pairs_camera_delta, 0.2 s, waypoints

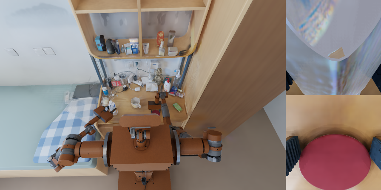R 127 159 1480, 1 55 83, 100 -1 -1, 75. L -282 115 1394, 61 -47 64, 78 51 -36, 58. Camera 1339, -2 -55 -83

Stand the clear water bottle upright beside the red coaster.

R: position x=-1 y=+2 z=+0 grip=+13 | L: position x=+0 y=-9 z=-14 grip=-15
